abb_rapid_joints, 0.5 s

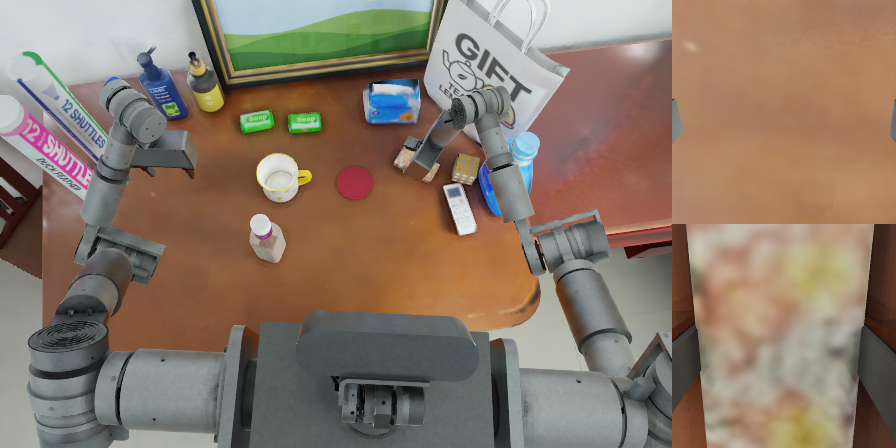R joints 150 -91 -117 -50 30 98 -39, 565 -132 19, 8 16 -98, 88 -47 0, 53. L joints -122 -75 113 -113 -36 135 -40, 452 428 154, -1 0 -100, 0 -100 0, 80. Camera 4 39 1196, 32 2 -95, 5 -100 0
T_ROB_R: MoveAbsJ [150.1,-91.5,-116.6,-49.9,29.8,98.2,-38.8], vmax, fine, tool0;
T_ROB_R: g_MoveTo 53.0;
T_ROB_L: MoveAbsJ [-122.3,-74.9,113.3,-113.4,-35.9,134.8,-39.7], vmax, fine, tool0;
T_ROB_L: g_MoveTo 80.0;

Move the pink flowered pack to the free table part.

T_ROB_R: MoveAbsJ [150.1,-91.5,-116.6,-50.0,29.6,98.2,-38.8], vmax, fine, tool0;
T_ROB_R: g_MoveTo 46.1;
T_ROB_L: MoveAbsJ [-122.6,-75.1,113.5,-113.1,-35.8,134.7,-39.7], vmax, fine, tool0;
